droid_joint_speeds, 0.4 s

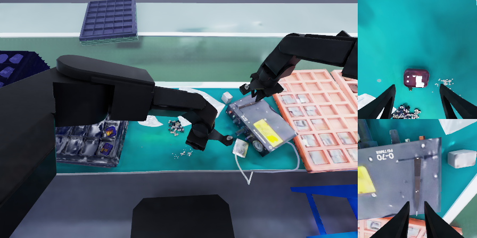R joints -71 38 98 -62 -13 64 16, 593 -302 106, 0 -1 -100, 95 32 0, 21. L joints 61 0 -110 69 48 -34 -57, 452 -66 35, 0 1 -100, -89 46 1, 63. Torso joints 11. Base. Camera 221 22 603, 50 -3 -87, -5 -100 1

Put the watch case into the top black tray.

[0.00, 0.00, 0.00, 0.00, 0.00, 0.00, 0.00, 0.78, 0.00, 0.05, -0.05, -0.15, -0.09, -0.06, 0.15, 0.37, 0.000, 0.000, 0.000, 0.000]
